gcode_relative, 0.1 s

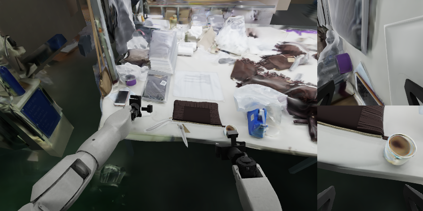R 536 -274 78, 80 -5 -60, 4 -99 12, 89. L 831 198 58, 84 -10 -54, -54 5 -84, 89. Base. Camera 158 62 804, 66 1 -75, 0 -100 0

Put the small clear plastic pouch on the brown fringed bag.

T2 G91 G1 X-11.9 Y1.9 Z1.3 A-0.2 B-0.1 C-0.5 S89.4
M100 (base) 0.2 0.0 -0.1
